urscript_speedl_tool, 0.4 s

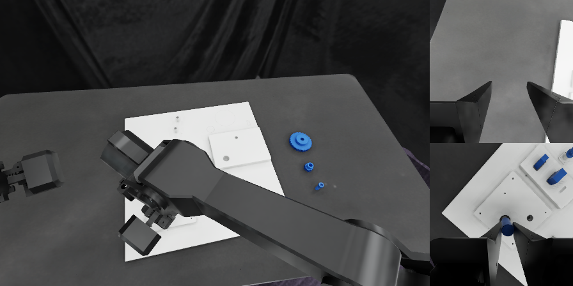R -82 471 134, -19 97 13, 56 0 83, 13. L -340 401 149, -16 90 40, 93 0 38, 50. Camera 537, 3 85 53, 100 -4 0

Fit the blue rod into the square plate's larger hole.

speedl(in_tool([-0.002, -0.001, 0.012, 0.00, 0.00, 0.00]), a=5) # right
rq_move(234) # right
speedl(in_tool([0.000, 0.000, 0.000, 0.00, 0.00, 0.00]), a=5) # left
rq_move(106) # left
